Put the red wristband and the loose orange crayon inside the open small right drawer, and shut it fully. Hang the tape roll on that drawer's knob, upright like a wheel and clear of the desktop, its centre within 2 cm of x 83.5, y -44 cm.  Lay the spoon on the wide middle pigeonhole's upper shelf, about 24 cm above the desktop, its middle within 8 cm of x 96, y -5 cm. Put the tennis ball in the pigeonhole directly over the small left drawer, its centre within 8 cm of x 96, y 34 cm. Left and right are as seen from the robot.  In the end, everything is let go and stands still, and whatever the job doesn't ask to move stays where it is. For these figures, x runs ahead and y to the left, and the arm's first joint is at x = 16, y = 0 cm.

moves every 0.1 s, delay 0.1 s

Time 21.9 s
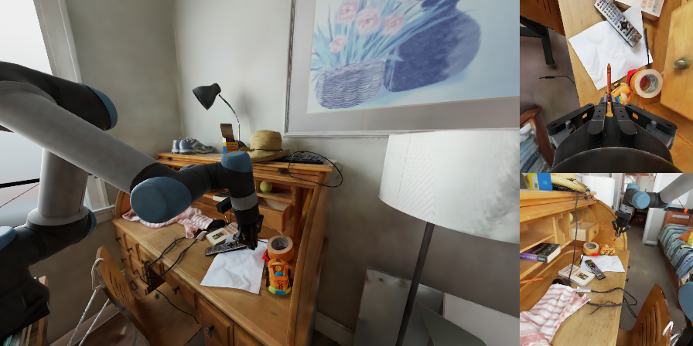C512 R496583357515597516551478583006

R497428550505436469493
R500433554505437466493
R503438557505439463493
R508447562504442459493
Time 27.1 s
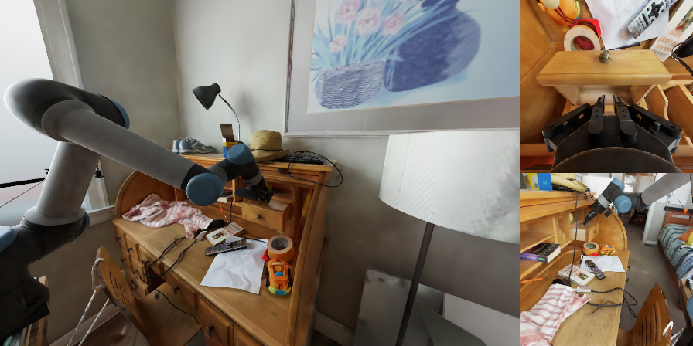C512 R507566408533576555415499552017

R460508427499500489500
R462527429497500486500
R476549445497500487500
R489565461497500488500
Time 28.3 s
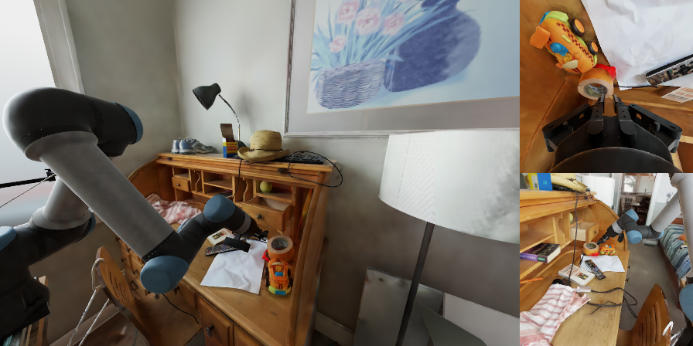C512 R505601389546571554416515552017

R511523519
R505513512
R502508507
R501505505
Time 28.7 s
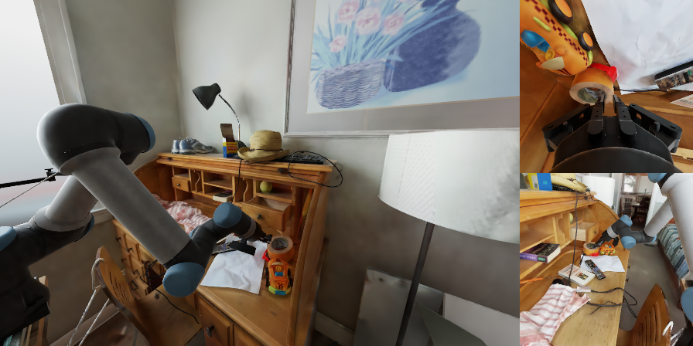C512 R509608394546571554416515552017

R500503504
R500502502
hold
hold
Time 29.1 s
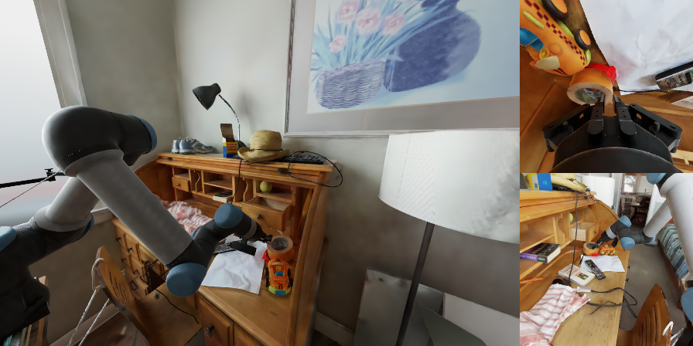C512 R509609395545571554416514552017

hold
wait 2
R500499499500500500532
R500499499500500500532
R500499499500500500532
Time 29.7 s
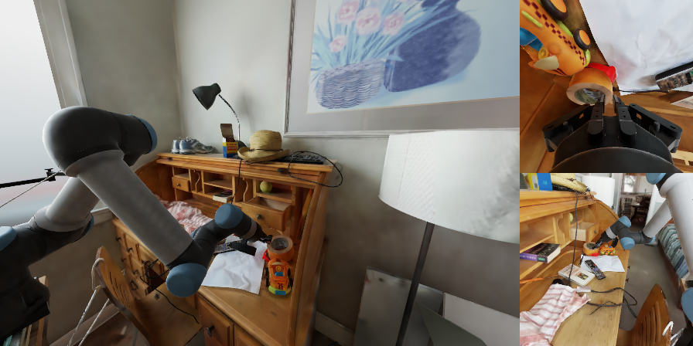C512 R509609395545571554416514552017

R500499500500500500532
R500499499500500500519
hold
hold
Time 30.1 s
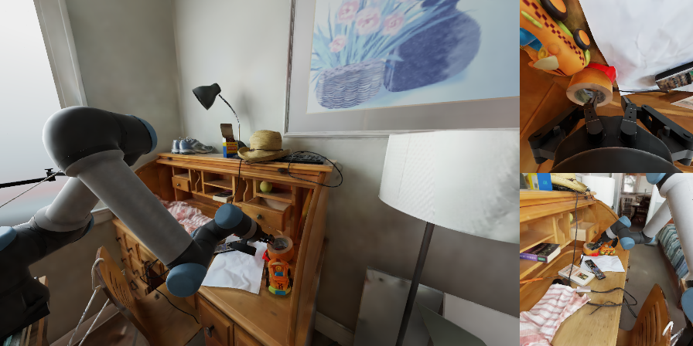C512 R509609395545571554416514552049

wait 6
R506506506499500499500
R511511511
R514516514
R515520517
R514521517
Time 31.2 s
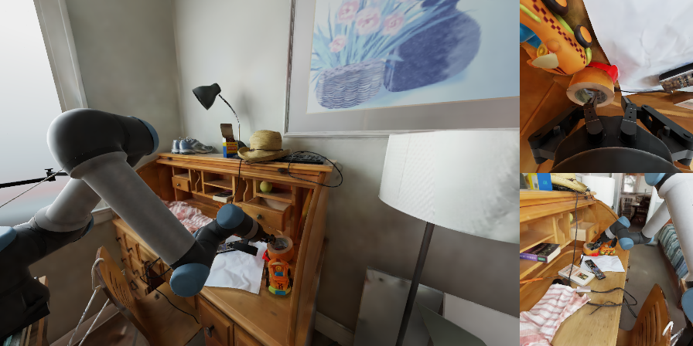C512 R511610396546571553416515552050

R513522517
R512522516
R511523516
R508518513
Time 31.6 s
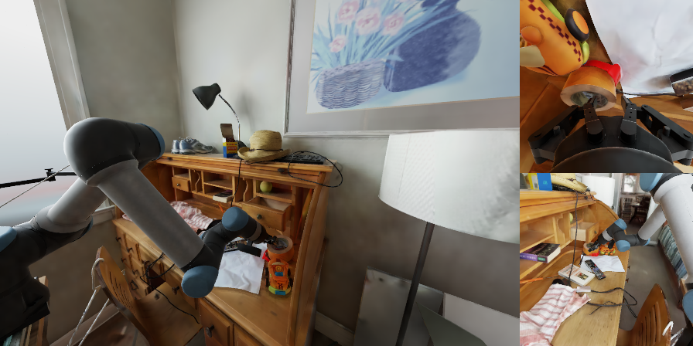C512 R514615399546571553416516552050

R505514510
R503509507
R501506506
R501505505
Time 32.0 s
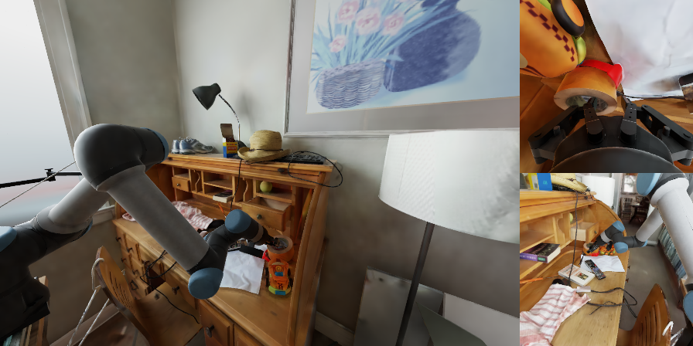C512 R516618401546571553416516552050

R500504504
R500504503
R500503502
R500502501
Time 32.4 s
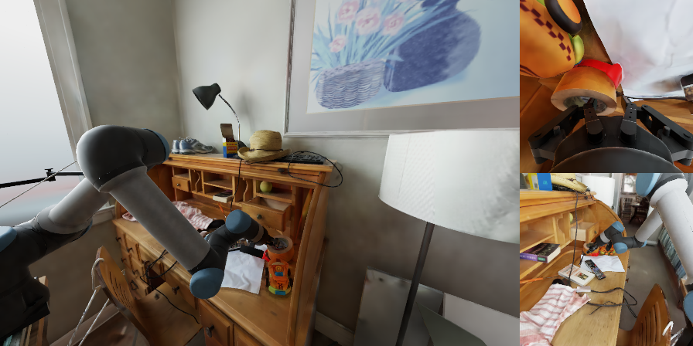C512 R516618402546571553416516552050

hold
hold
hold
R500499499500500499460
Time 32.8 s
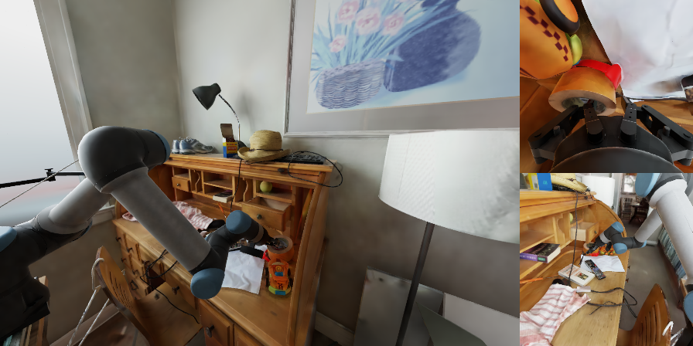C512 R516619402546571553416516552050

R500499499500500499460
R500499499500500499460
hold
R499500499500500500464
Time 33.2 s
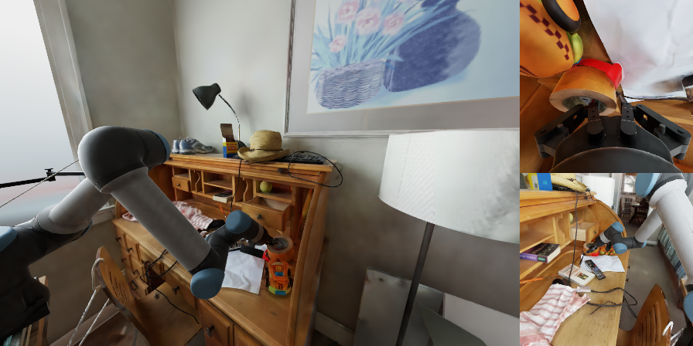C512 R516619403546571553416516552030

R499500499500500500476
R499500499500500501475
R499500499500500501475
hold
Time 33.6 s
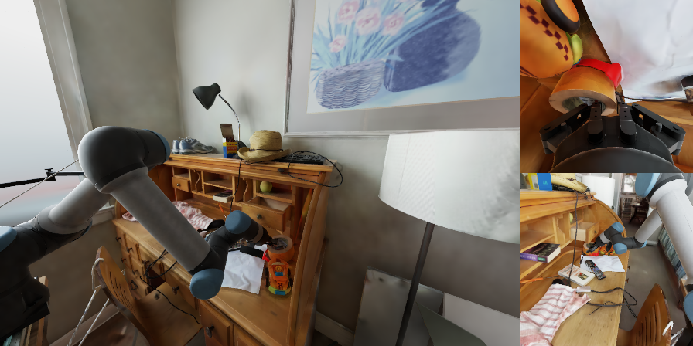C512 R516619402547571553416516552024

hold
hold
hold
R499492498502500498490
R498485497505500497490
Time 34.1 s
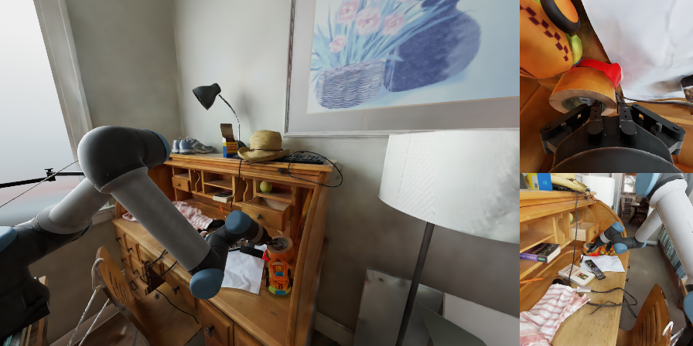C512 R516619402546571553416516552024

R496475496511500493490
R494465496517500489490
R484461493514500491490
R473458490509500494490
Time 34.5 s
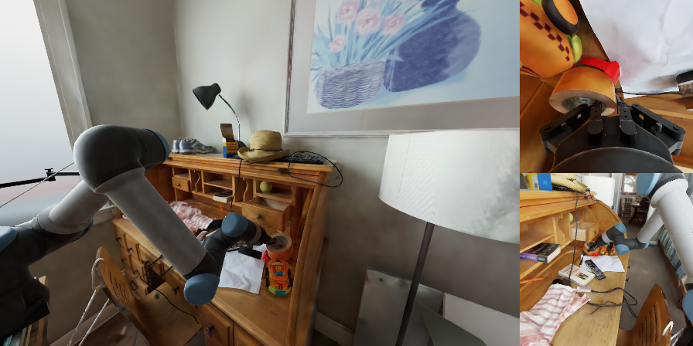C512 R514615402549565558416515553024

R456461483500500499490
R442463477493501504490
R430467472489501506490
R421470468487501507490
